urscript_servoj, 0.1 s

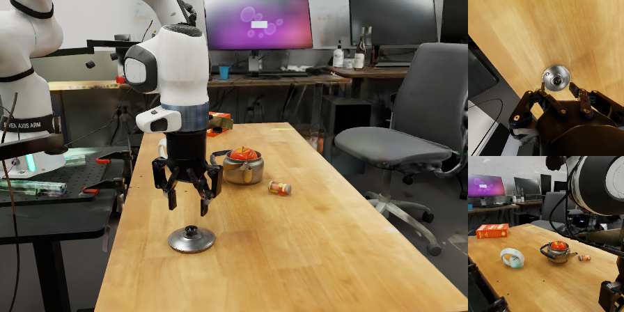R joints -24 22 -15 -132 12 153 68, 395 -340 70, -1 1 -100, 89 -46 -1, 62. Camera 399 -1084 435, 11 94 -33, 99 -12 0
servoj([-0.4176, 0.3901, -0.2666, -2.3118, 0.2128, 2.6772, 1.1846])
rq_move(64)

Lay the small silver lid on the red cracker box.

servoj([-0.4236, 0.4145, -0.2687, -2.2805, 0.2126, 2.6735, 1.1823])
rq_move(63)
